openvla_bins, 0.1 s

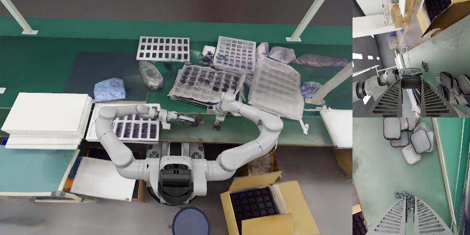R 301 42 1419, -1 47 88, 25 -86 46, 16. L 108 24 1333, 97 17 18, -22 24 95, 42. Camera 1311, 1 -47 -88

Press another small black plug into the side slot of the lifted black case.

123 131 130 128 127 126 36 125 126 125 119 129 118 81
